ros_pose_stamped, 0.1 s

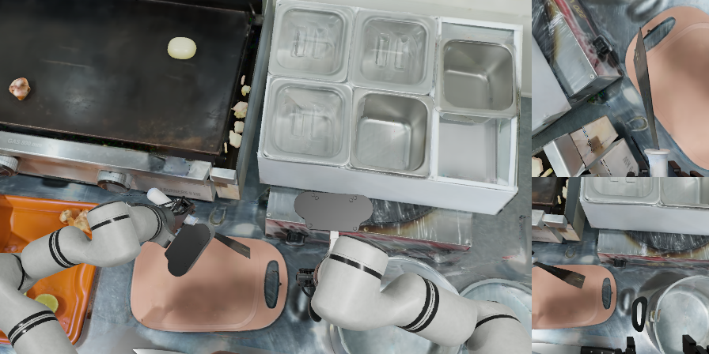R 256 -73 418, 25 3 -97, 12 -99 0, 54. L 388 205 225, 42 -12 -90, -77 47 -42, 26. Camera 2 -21 1329, 41 7 -91, 17 -99 0
right_pose: {position: {x: 0.2564, y: -0.0730, z: 0.4185}, orientation: {x: -0.990, y: -0.060, z: -0.126, w: 0.007}}
right_gripper: {position: 0.0536}
left_pose: {position: {x: 0.3879, y: 0.2052, z: 0.2248}, orientation: {x: -0.487, y: 0.844, z: -0.160, w: 0.158}}
left_gripper: {position: 0.0256}

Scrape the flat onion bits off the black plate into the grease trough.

right_pose: {position: {x: 0.2564, y: -0.0732, z: 0.4184}, orientation: {x: -0.990, y: -0.059, z: -0.126, w: 0.007}}
right_gripper: {position: 0.0544}
left_pose: {position: {x: 0.3810, y: 0.2046, z: 0.2087}, orientation: {x: -0.510, y: 0.832, z: -0.168, w: 0.144}}
left_gripper: {position: 0.0000}
